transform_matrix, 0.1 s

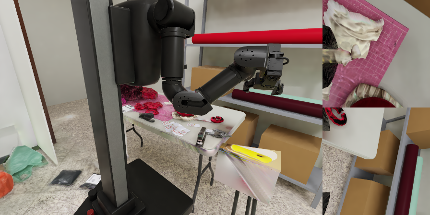R 374 -456 247, 76 28 -59, 35 -94 0, 92. L 472 144 98, 17 -24 -96, -82 -57 0, 20. Camera -487 -668 468, 65 67 -36, 72 -70 0
right matrix: 0.548 0.351 0.759 0.374 0.208 -0.936 0.283 -0.456 0.810 0.003 -0.586 0.247; gripper: 0.092
left matrix: 0.551 -0.818 0.165 0.472 -0.783 -0.575 -0.239 0.144 0.291 0.003 -0.957 0.098; gripper: 0.020

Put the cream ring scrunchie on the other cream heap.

left matrix: 0.474 -0.869 0.143 0.519 -0.831 -0.495 -0.255 0.152 0.292 0.002 -0.956 0.089; gripper: 0.009
